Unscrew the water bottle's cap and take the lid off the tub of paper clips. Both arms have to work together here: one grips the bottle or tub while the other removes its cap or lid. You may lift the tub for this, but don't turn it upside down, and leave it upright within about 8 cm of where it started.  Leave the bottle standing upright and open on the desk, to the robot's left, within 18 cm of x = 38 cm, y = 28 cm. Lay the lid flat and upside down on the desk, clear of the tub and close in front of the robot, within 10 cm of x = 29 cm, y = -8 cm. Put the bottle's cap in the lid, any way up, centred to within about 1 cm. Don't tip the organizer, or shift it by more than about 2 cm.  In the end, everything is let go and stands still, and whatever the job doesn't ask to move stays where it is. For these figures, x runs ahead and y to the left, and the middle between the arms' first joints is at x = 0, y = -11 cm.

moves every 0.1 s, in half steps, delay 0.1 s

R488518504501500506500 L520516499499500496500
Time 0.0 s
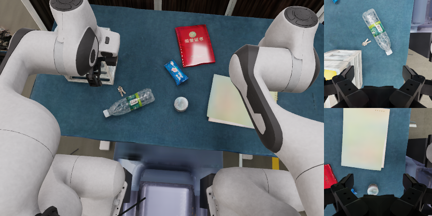C570 R570693341499600498490498401085e565609225 L449693354500600501493501400085e440608235

R477538507502500514500 L540532500499500492500
R469554512502500516500 L557546502499500492500
R471556512502500514500 L557548502499500494500
R471546512501498510500 L553540501501500494500
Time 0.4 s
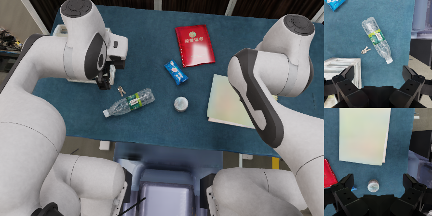C570 R565702343490599500490498401085e566607228 L459701354505600500493501400085e439607237

R473544510501498510500 L553540501501498494500
R473546512502500512500 L553544502501498494500
R471550512500500512500 L559548502499500494500
R483530509501500508500 L535528501
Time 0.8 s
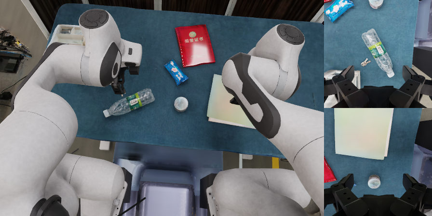C570 R559712345482598500491498400085e568605233 L470710353509600501493501400085e439605242

R483526509501500508500 L535526501499500496500
R479532507501500510500 L543532502499500494500
R475544508502500512500 L555544500499500492500
R473546512502500512500 L553546502499498492500
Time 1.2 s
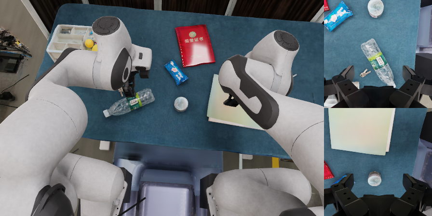C570 R555719346476597500491498400085e570603240 L479716353513599499493500400085e440603249

R473540512502500514500 L553540502501498492500
R479532509501500510500 L542532500
R479536509502500512500 L542534500501500494500
R475538508502498516500 L547536501499500492500
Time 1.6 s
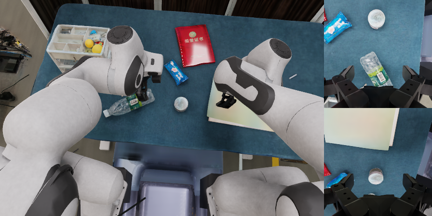C570 R551726348468595501491498400085e571602250 L487723353517599500493501400085e442601258

R473546508503498518500 L555544500499500490500
R473544510502500516500 L553544502499500490500
R473534510502500516500 L545534504501500490500
R475532510503500518500 L542532500501500490500
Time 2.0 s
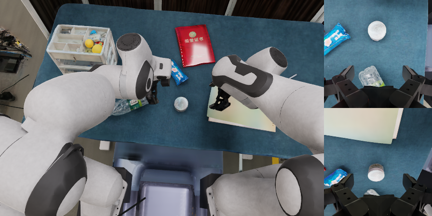C570 R545735349457590502492498400085e571601260 L498732353524597499493501400085e445601268

R479532509503500518500 L540530500501500490500
R479530509502500516500 L537528503499500490500
R479526509502500516500 L533524503499500490500
R479524507503500518500 L531524504499500490500
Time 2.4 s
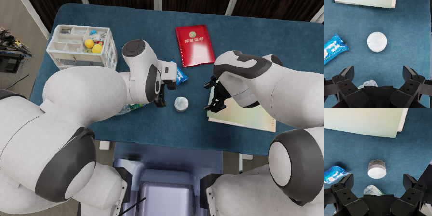C570 R540741350447585503492498400085e570601270 L505738353530595498493500400085e449601275

R483524507503500518500 L529524502501500490500
R482522505502500516500 L529522502501500490500
R481518507502500516500 L527518502499500490500
R482518505502500516500 L525518503499500490500
